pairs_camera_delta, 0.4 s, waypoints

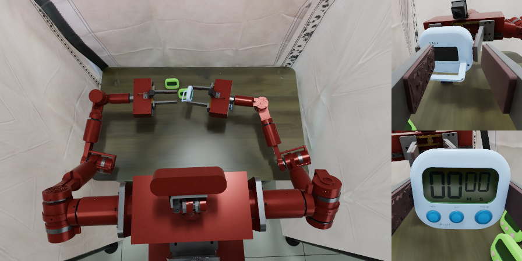R -20 -154 1121, -98 -13 17, 19 -91 37, 69. L -92 -143 1101, 100 -3 4, 4 95 -31, 38. Camera 1202, -1 -30 -95

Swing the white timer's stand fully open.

R: position x=+10 y=-16 z=+28 rotation rx=-4.6 ry=+15.3 rz=+19.7 grip=-14 | L: grip=-1
